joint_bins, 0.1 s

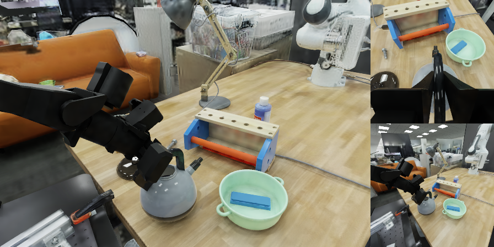R joints 9 77 41 -11 17 17, 357 8 158, 68 -18 -71, -24 -97 1, 11. Camera 96 -318 471, 63 61 -49, 68 -74 -5

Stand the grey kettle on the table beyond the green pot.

128 127 129 127 128 128 6
